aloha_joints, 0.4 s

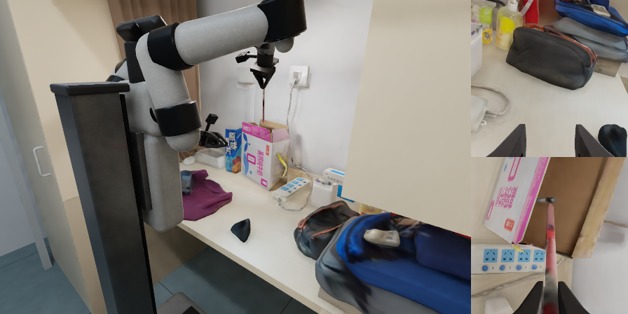R joints -98 61 -63 -119 30 39 -56, 440 -67 461, 40 31 -86, 89 7 44, 7. L joints -42 71 -71 -110 63 -22 -54, 353 61 226, 3 -100 -7, -97 -5 25, 26. Camera -359 -616 526, 71 61 -34, 65 -76 0
[-0.732, 1.232, -1.239, -1.917, 1.107, -0.376, -0.942, 0.29, -1.710, 1.069, -1.108, -2.074, 0.531, 0.679, -0.980, 0.08]

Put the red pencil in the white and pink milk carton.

[-0.732, 1.232, -1.239, -1.917, 1.107, -0.376, -0.942, 0.30, -1.691, 0.833, -1.050, -1.821, 0.559, 0.895, -0.973, 0.02]
